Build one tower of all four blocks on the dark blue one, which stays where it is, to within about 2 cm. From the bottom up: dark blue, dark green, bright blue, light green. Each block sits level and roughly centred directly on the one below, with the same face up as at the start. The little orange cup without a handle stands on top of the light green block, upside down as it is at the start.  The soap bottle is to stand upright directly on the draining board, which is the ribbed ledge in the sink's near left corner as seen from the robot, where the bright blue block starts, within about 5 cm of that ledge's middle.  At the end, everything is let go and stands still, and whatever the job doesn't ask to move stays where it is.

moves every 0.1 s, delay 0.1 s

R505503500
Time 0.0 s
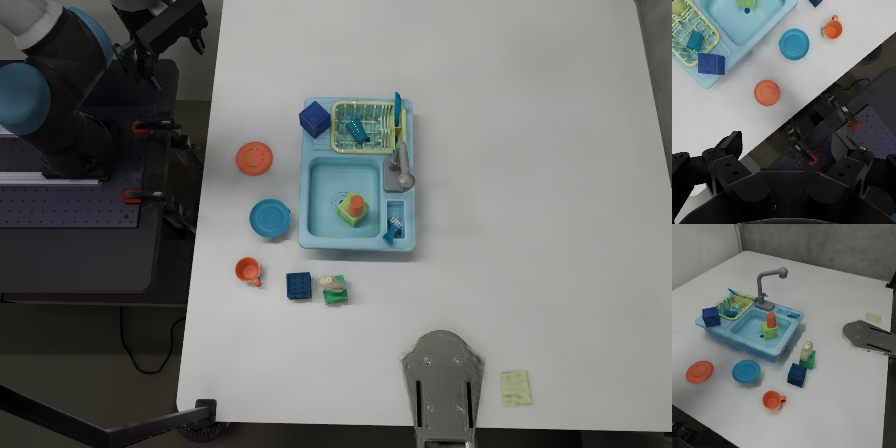C574 R439665363502600498434499425085

R519511500
R538524501500501500500
R555539504501502501500
R566554509501503501500
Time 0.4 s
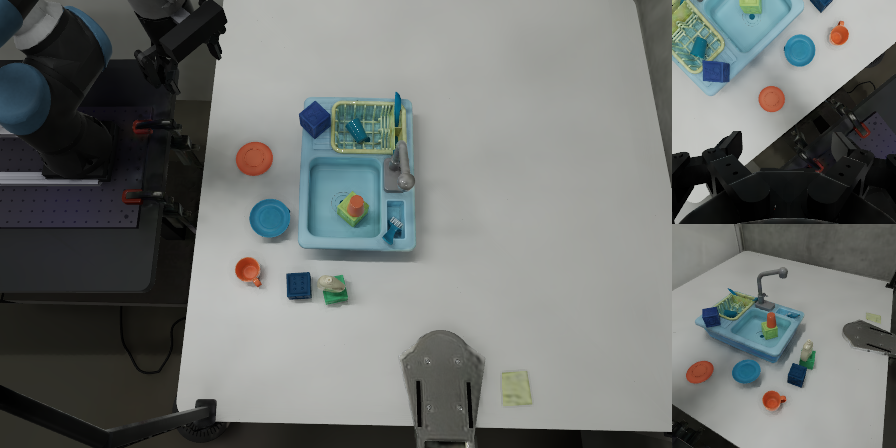C574 R449670364502600498433500425085

R571569517501503501500
R570580527501503501500
R563590535501503501500
R553593541501503501500
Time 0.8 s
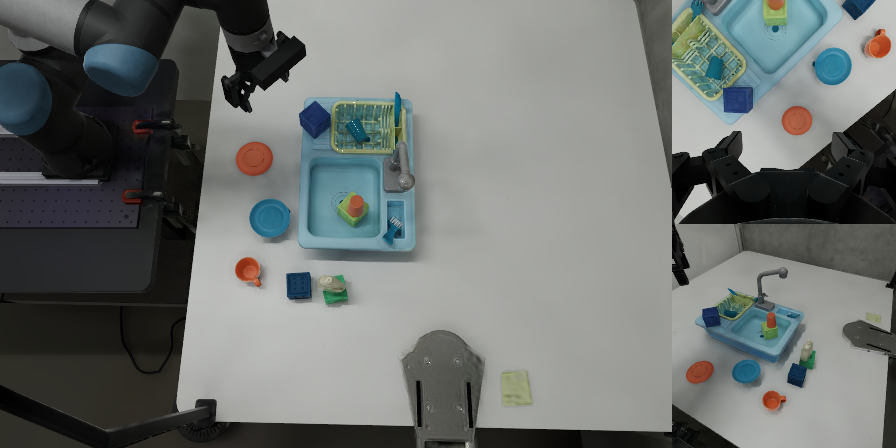C574 R474695371501600499431500428085

R540590542
R527581540501502502500
R516564533
R507542522
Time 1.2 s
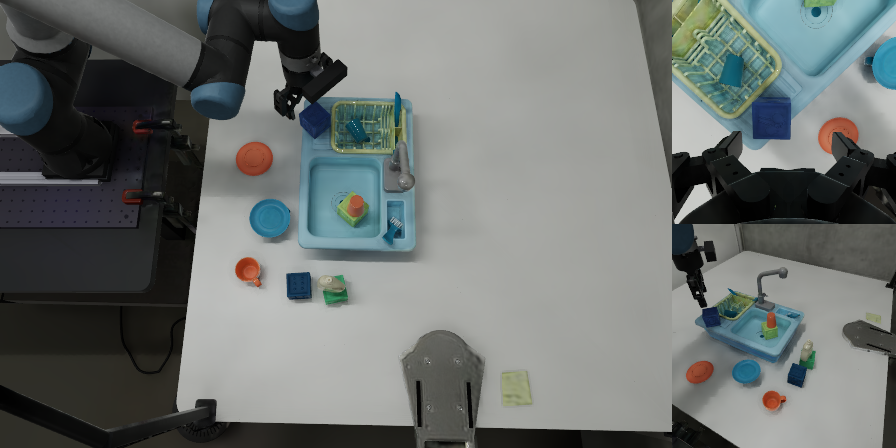C574 R489725385501600500429500430085

R501519510
R499506503
R498503501
R498503501
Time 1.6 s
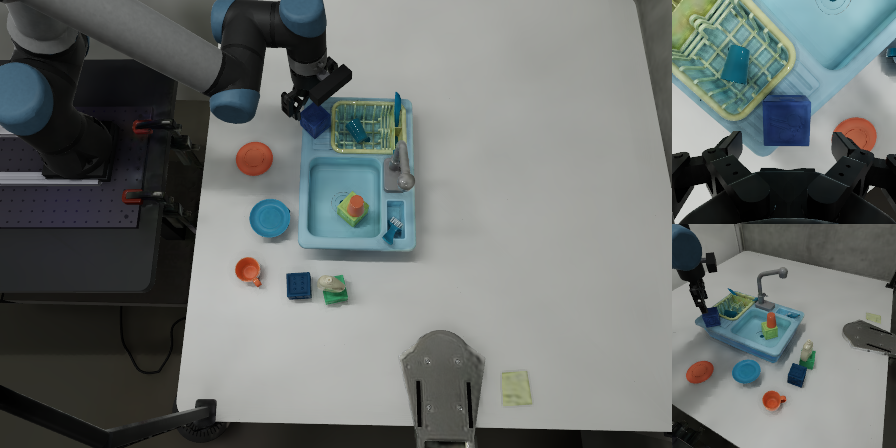C574 R490732389500600500428500430085

R498503501
R497503501
R498502501
R498501501
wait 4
R502505499500500500487
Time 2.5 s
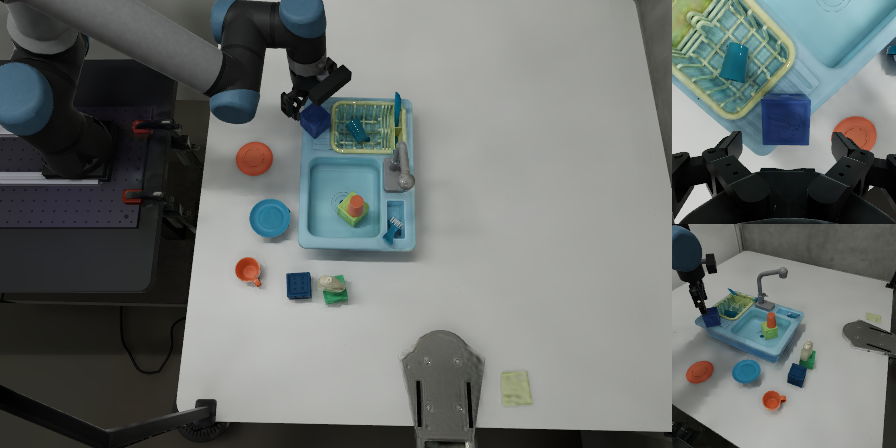C574 R490733389500600500428500430085

R505510498500501500487
R505514497500501500488
R505513497
R503513497
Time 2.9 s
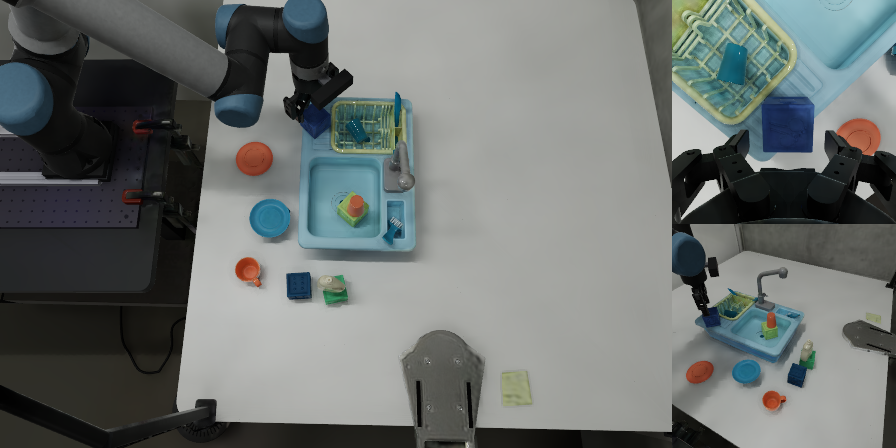C574 R491737389500600500428500431072

R503513498
R502513498
R501513498
R501512498
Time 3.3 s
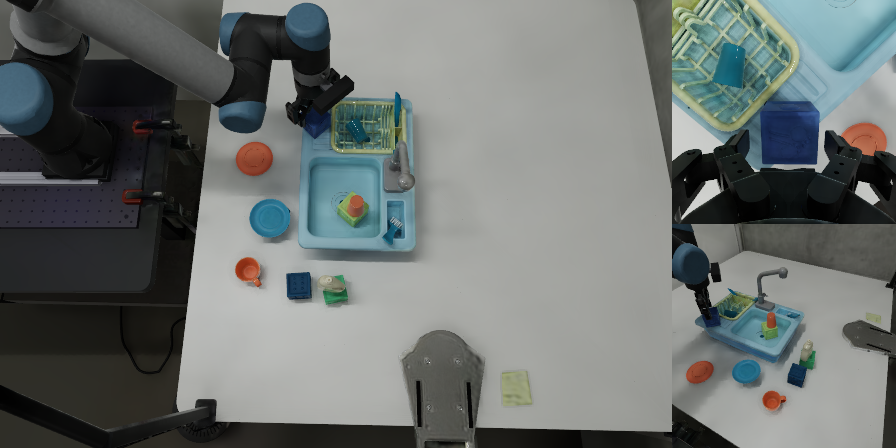C574 R492741389500600500428500431072

R501511498
R501508498500500500460
R500506498500500500460
R500503498500500500460
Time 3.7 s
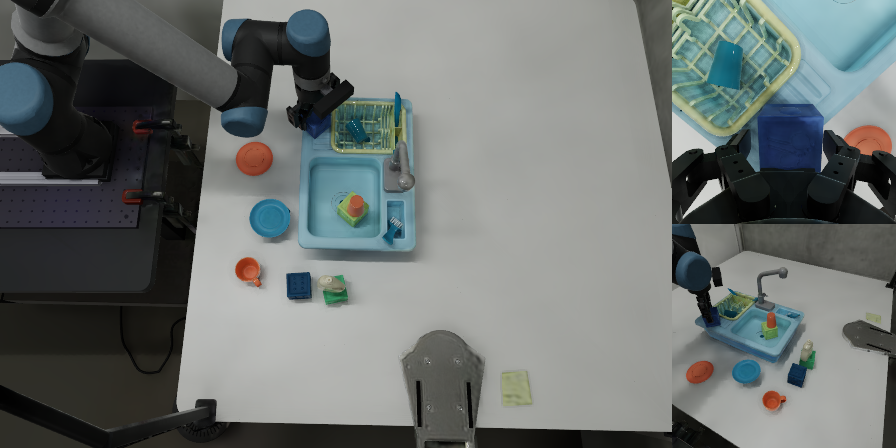C574 R492745389500600500428500431062

R501502498500500500460
R501501498500500500460
R501501498500500500460
R501493498500500500460
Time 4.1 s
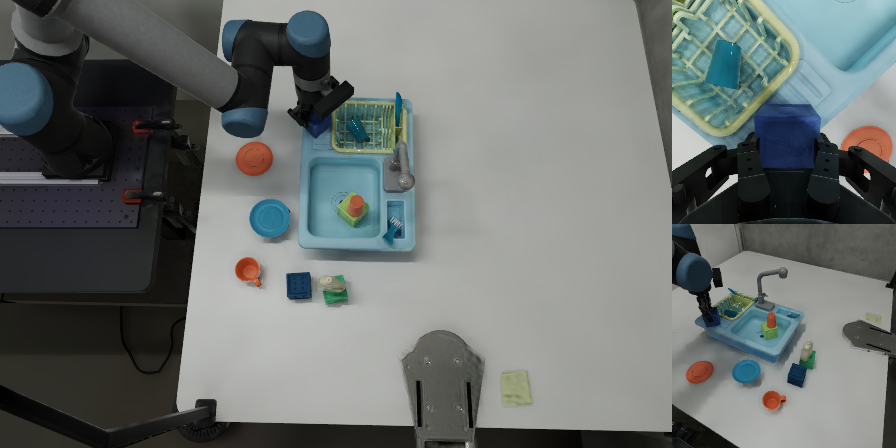C574 R492745389500600500428500431042

R501486498
R500470496
R499459493
R496450480500509499490
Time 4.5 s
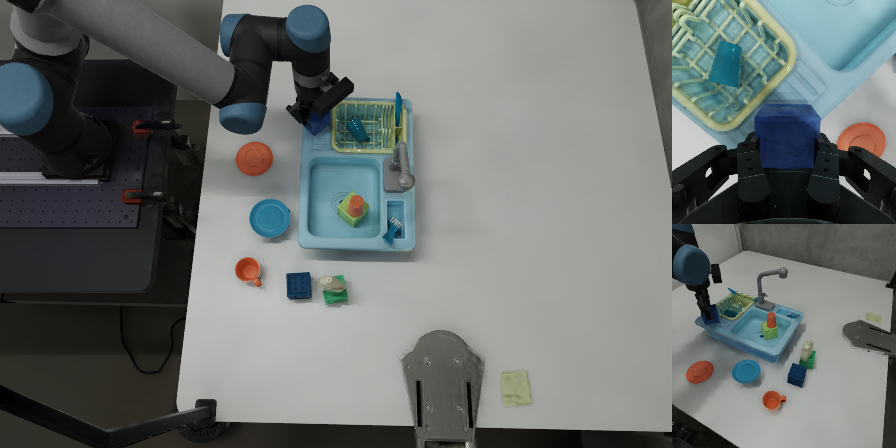C574 R491739388499600500428499431042

R493449469500517499490
R490451459500522499490
R488455456500522499490
R487459453500522499490
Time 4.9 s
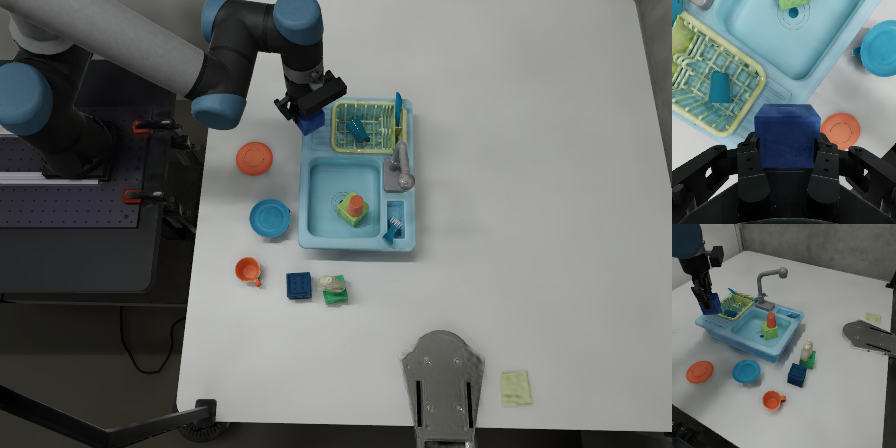C574 R488722377499600500416499446042

R486461452500522499490
R487467458499522499490
R489471463499522499490
R494483479499514499490
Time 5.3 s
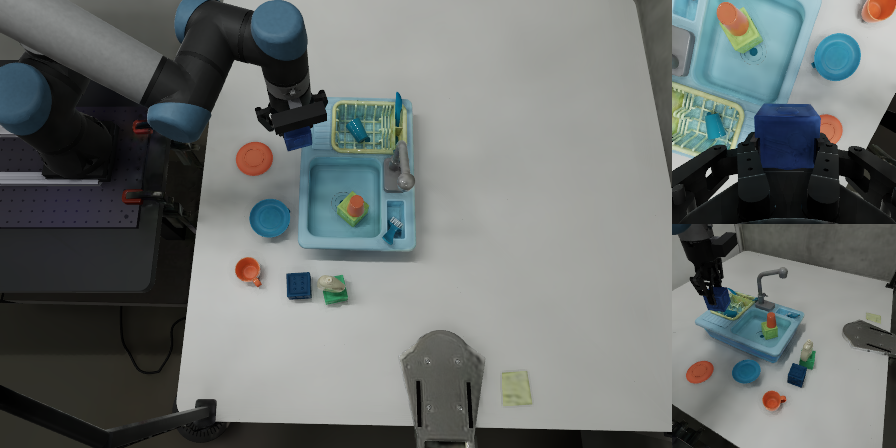C574 R483710361499600500404500472042

R498491490500506499490
R501497499
R501496498
R501496498
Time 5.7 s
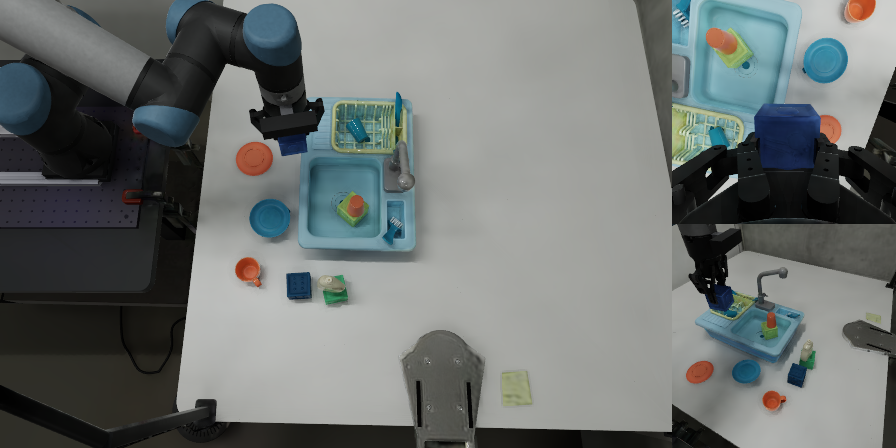C574 R482708357500600500402500480042

R501497498
R501498499
R501498499
hold
hold
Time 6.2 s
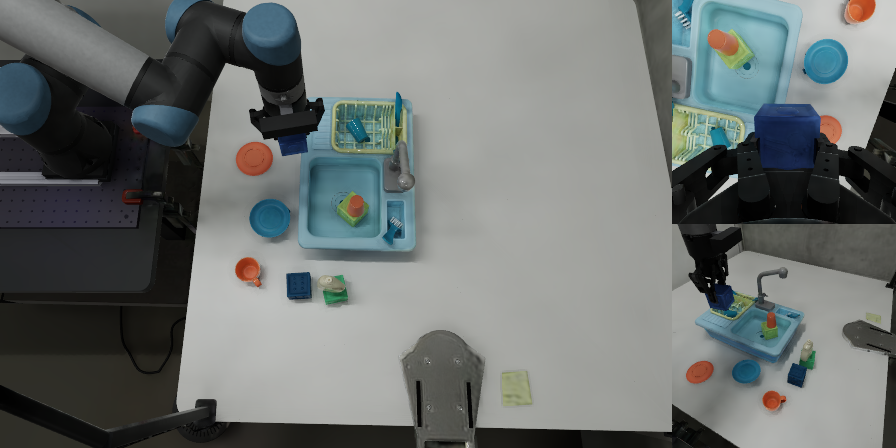C574 R482707357500600500402500480042

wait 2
R500502496500502500490
R502509484500508500490
R505519466500517500490
R505530447500527501490
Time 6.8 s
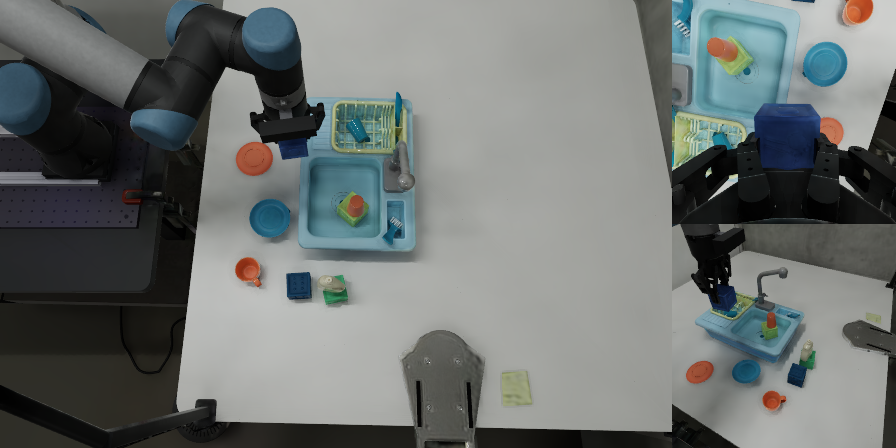C574 R483708353501600500401501486042

R502539432500534501490
R497547421501540501490
R490553413501544500490
R481557409501548501490
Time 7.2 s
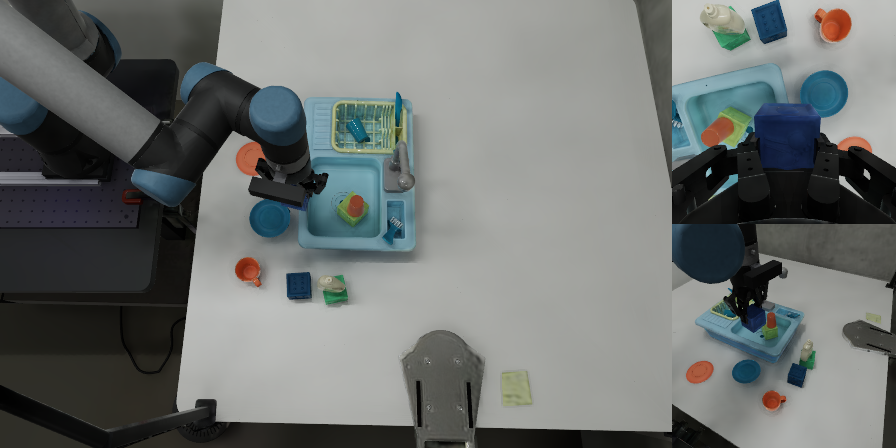C574 R484721328501600500405501530042

R471559409500549501490
R463559413501549501490
R457557419501547500490
R455554429501543500490
